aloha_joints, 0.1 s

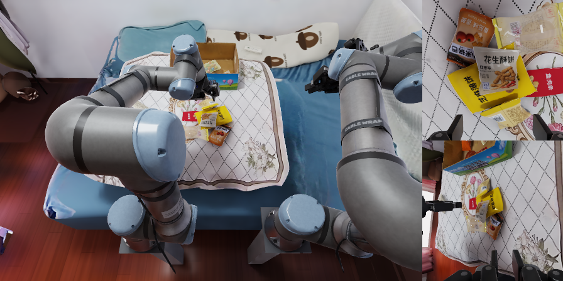R joints -108 -76 -112 -80 133 -13, 388 -330 330, 23 65 -73, 1 -75 -66, 20. L joints -96 -94 -114 -51 82 -178, 499 34 159, 16 -16 -97, 17 98 -14, 77. Camera -192 -9 931, 53 2 -85, 0 -100 -2
[-1.675, -1.641, -1.998, -0.891, 1.423, -3.101, 0.88, -1.882, -1.329, -1.961, -1.403, 2.330, -0.235, 0.23]

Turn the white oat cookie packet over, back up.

[-1.681, -1.627, -2.092, -0.723, 1.428, -3.124, 0.88, -1.882, -1.329, -1.961, -1.403, 2.330, -0.235, 0.23]
